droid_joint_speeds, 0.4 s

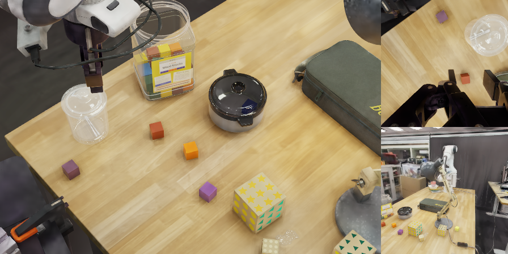R joints 10 -11 25 -153 12 144 45, 344 237 245, -2 6 -100, 37 93 5, 41. Camera 127 -459 1000, 32 53 -78, 86 -51 0

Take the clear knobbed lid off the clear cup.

[0.08, 0.67, 0.23, 0.29, -0.78, 0.27, 1.04, 0.54]
